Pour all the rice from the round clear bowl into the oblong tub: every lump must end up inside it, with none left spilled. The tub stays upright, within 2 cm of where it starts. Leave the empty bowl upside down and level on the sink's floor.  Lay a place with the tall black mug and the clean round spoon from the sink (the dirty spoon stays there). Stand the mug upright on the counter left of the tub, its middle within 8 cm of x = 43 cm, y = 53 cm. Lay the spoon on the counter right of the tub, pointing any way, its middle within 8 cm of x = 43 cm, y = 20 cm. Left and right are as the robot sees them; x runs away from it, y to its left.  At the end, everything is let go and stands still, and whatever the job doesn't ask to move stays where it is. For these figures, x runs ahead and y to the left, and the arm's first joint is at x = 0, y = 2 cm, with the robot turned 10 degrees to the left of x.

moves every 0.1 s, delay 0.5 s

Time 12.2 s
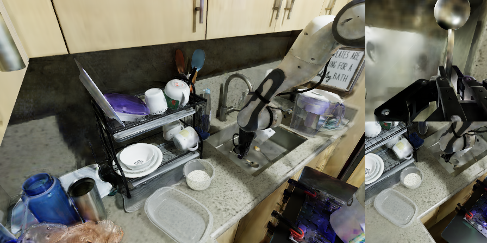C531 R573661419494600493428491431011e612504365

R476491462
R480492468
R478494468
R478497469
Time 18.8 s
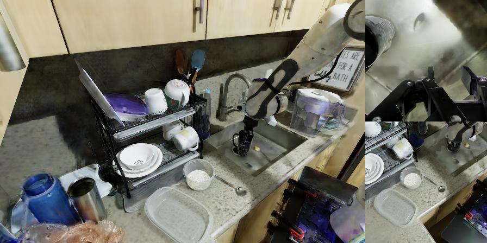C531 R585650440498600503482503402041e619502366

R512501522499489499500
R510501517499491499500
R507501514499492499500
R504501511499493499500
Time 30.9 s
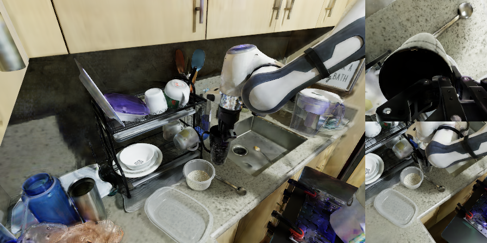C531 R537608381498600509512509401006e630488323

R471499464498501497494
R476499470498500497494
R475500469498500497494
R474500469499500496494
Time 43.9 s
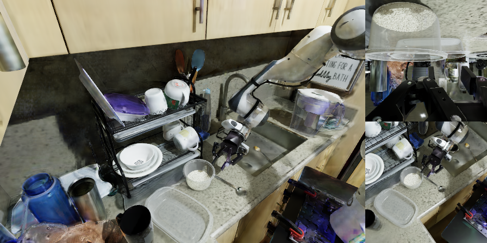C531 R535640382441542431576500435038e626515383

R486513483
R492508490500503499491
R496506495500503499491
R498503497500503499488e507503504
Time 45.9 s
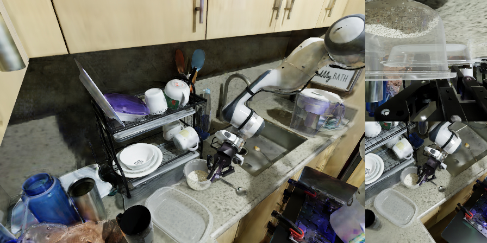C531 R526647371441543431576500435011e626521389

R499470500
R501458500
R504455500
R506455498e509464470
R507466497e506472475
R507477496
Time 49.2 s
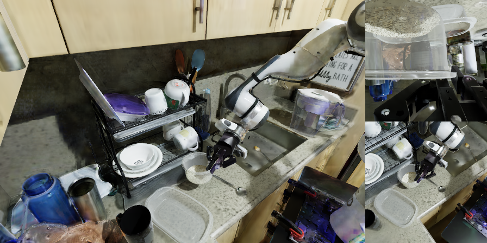C531 R523628365440536429573487432011e629510379

R492482455478504482490
R491484454478503482490
R491486454477503482490
R489489457477502482490
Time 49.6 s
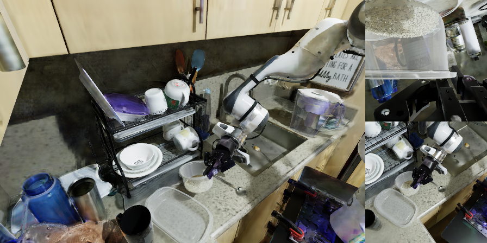C531 R519623354439528426567467433011e627509378

R487491459476502482490
R484494462476502482490
R482496465475501482490e484520515
R479499470474501482490
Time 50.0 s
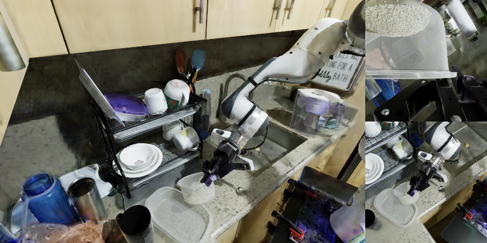C531 R516618342440520423557444441011e625509377

R475502476474500482490
R473503488474500482490
R473503498474499482490
R475501510474499483490
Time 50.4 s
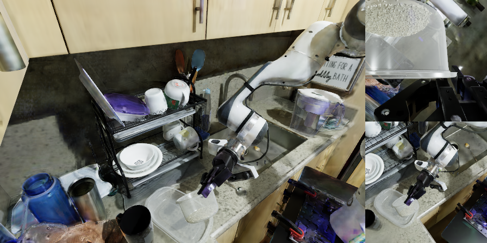C531 R512616330441513420545424454011e621511378

R478500517475498483490
R482500520477496484490
R485500520479495485490
R486501518481495485490
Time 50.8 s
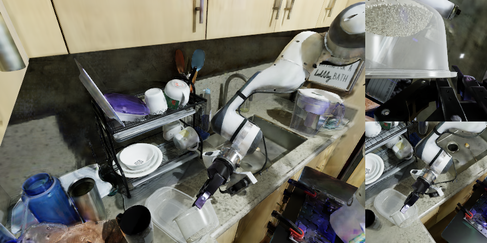C531 R507617322442505418531409473011e615517382

R486501516482495485490
R486502514483495485490
R486503514483494484490
R486505513484495484490
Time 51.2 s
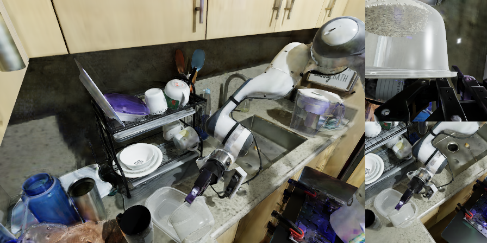C531 R501617326442495419516401495011e612525387

R486506513484495483490
R486507513485496482490
R487508513485496482490
R487509513485496482490
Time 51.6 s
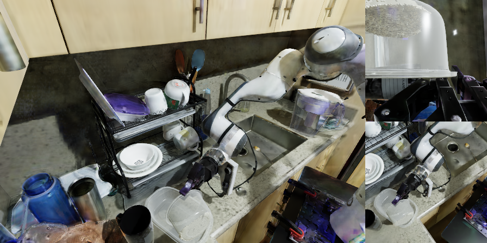C531 R497617332442489419503401511011e611530390

R488509512486496483490
R491508509489496486490
R492508507490497488490
R494508506491497489490
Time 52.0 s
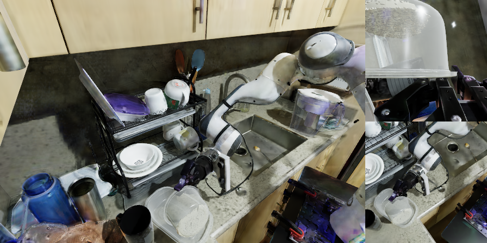C531 R493618336441487421488404525011e608534391

R494509506491497489490
R495509505492497490490
R494509506492497490490
R494509505492497489490
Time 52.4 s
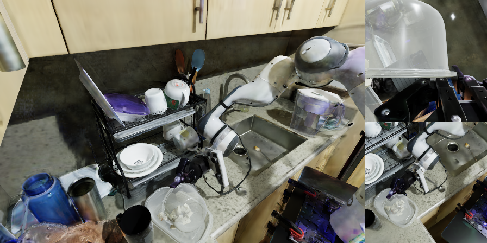C531 R490620340440486422476410535011e607536391

R496508504493497491490
R497506502495497494490
R498504501496497496490
R499504500497497496490
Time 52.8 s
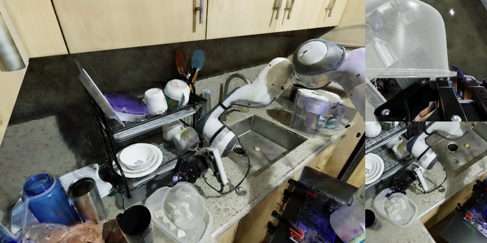C531 R489621342439486422468414540011e606538392

R500504500497497496490
R500504500498497496490
R501504499498498497490
R500503499
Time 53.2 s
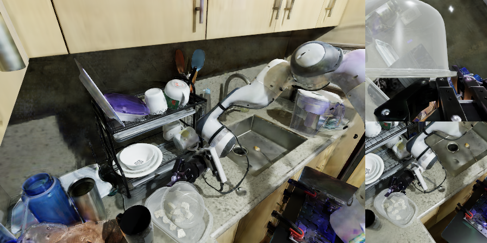C531 R488622343438486423464418544011e605539392

hold
hold
hold
hold
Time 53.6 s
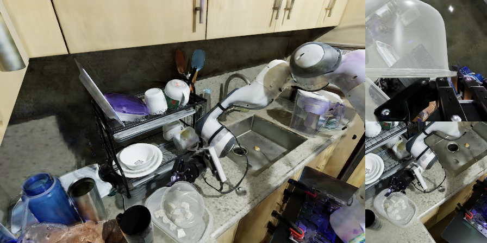C531 R487623343439486422462419545011e605540392

hold
hold
R507500508499502498490
R514501515497504496490
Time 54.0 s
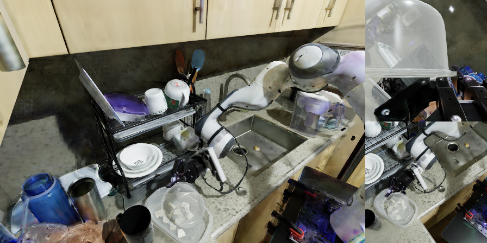C531 R488624343439486422460420546011e605541392

R523502526495506492490
R532502535493509490490
R534500534493509490490
R537499535493510489490
R537498534493511488490
R537499534492511487490
R531497525494509489490
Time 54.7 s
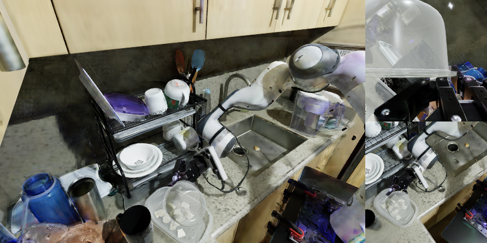C531 R490626347437486423458423548011e606541393

R531498525494509489490
R532500527493509488490
R535501530493510487490
R530500526494509489490
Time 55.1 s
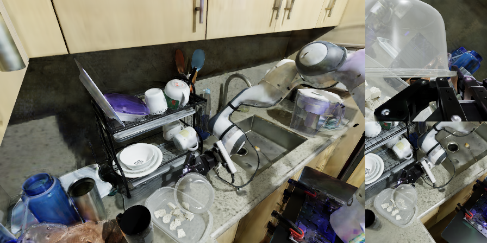C531 R499628358430487430455431557011e614539395

R531499527494510489490
R532500528493510489490
R535502531492511488490
R530500525494510490490e513476489
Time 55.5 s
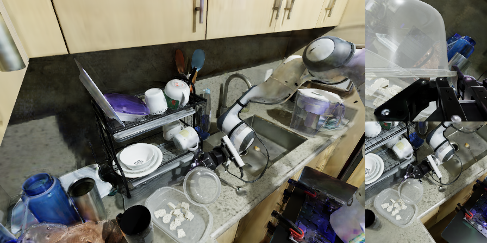C531 R507630367424491436453440565011e620535396

R531500526494510490490e513477488
R532500527494509489490
R534501530493510489490
R529499525494509491490
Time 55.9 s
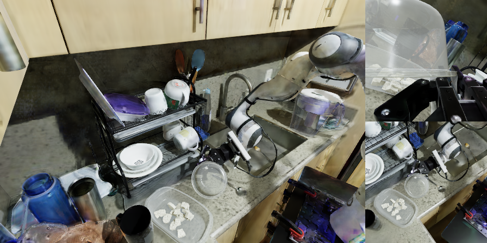C531 R514632376419495442452449572011e625531395

R531499526494509492490
R532500527494508492490
R535502530494508491490
R530501524495507493490
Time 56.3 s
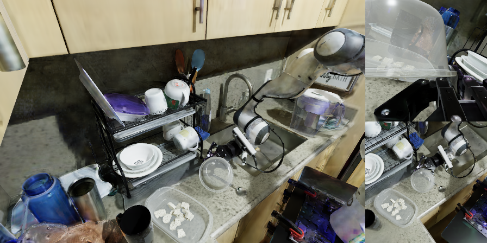C531 R523635385414500449453458578011e629528394

R531501524496506493490
R532502525496505493490
R535503529495505493490
R529501525496504494490
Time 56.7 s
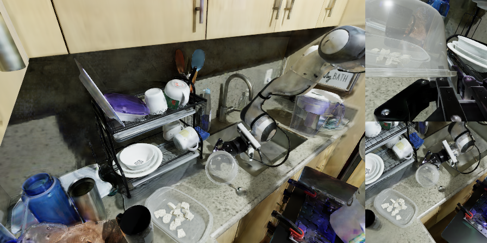C531 R530636395411504455456466583011e632526393

R530502527496505494490
R531503528496505494490
R534504531495505493490
R529502526496505495490
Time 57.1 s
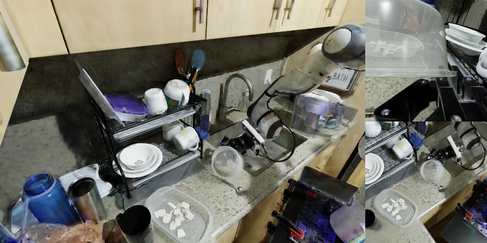C531 R539639403409509460459473587011e635525392

R529502527496505495490
R530503528495505494490
R533505531495505494490
R528503526496505495490
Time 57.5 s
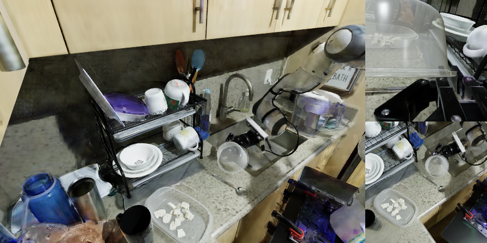C531 R547641412408513463461479590011e638525392

R529504527496505495490e506502501
R529506528495505495490
R532508532494505494490
R526507526495504495490
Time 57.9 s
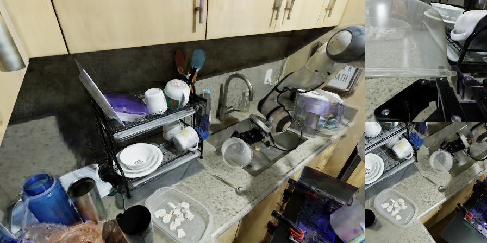C531 R555643421407518467464485592011e641525392

R524512527496504495490
R523518528496504495490
R525522530496505495490
R523531531496504495490
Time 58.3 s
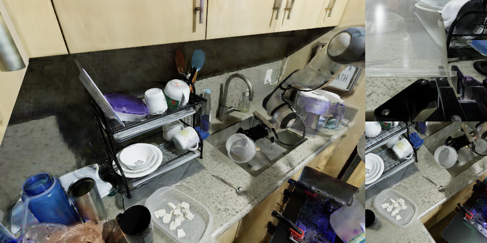C531 R564644430407522471468490594011e642525393

R520539530497504495490
R516542527498503495490
R510549522498502496490
R505554518499502496490
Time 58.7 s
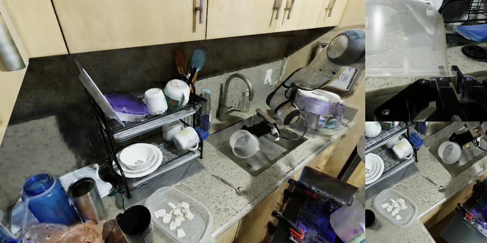C531 R571646439407527474471495596011e644527393

R502558516500501496490
R500548512500501497490
R500548509
R501550508
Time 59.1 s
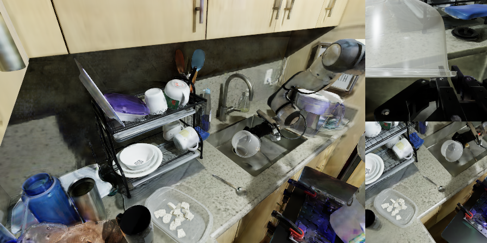C531 R577654446408530476474499597011e645534397

R502551507
R502543506
R501539505
R501535505502501498490
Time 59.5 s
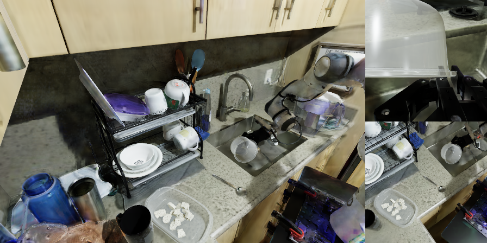C531 R578667450408532476474500597011e645544401

R501532504503501498490
R501529504503501498490
R502526503503501499490
R502523503
